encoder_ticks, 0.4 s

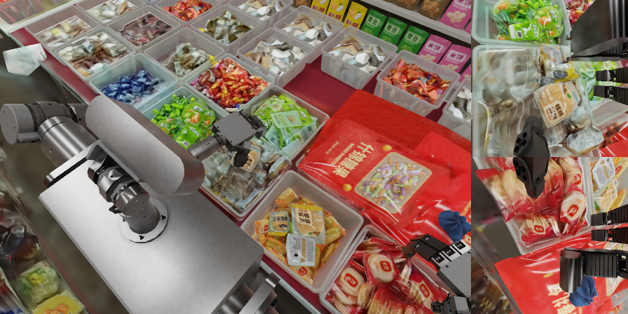R joints -88 34 -83 91 130 -72 89, 400 -477 250, -2 0 -100, -80 -60 2, 102, tips -59 -38 150, -92 -154 147, -69 -175 144, -6 -90 65. L joints -53 -126 -67 127 14 -19 -138, 405 156 216, -9 -2 -100, 92 38 -9, 118, tips -61 51 145, -89 183 129, -68 210 124, -11 105 33. Camera -22 -199 1009, 40 37 -84, 67 -74 0
1042,2436,1104,3079,3526,1223,3066,102,-59,-38,150,-92,-154,147,-69,-175,144,-6,-90,65,1450,616,1282,3497,2209,1835,475,118,-61,51,145,-89,183,129,-68,210,124,-11,105,33

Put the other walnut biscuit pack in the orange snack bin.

1037,2438,1107,3087,3525,1224,3062,105,-59,-39,150,-92,-154,147,-69,-175,144,-6,-90,65,1409,647,1249,3458,2210,1824,493,123,-61,52,145,-89,183,129,-68,210,124,-11,105,33
